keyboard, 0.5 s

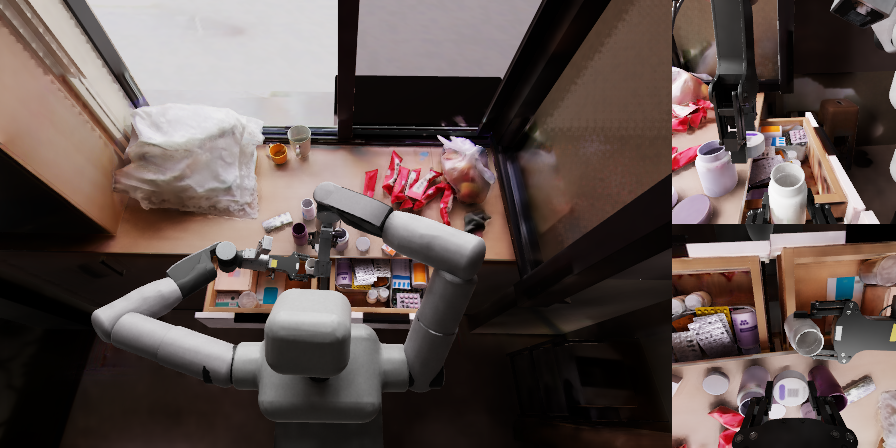R -45 990 441, -11 99 4, -99 -11 9, 40. L -79 1062 394, 96 26 -5, -5 0 -100, 43. Camera 1298, 0 89 46, 100 0 0

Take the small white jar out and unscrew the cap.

R> a24 w12 e7 j1 x40 L> a29 w5 q2 x43
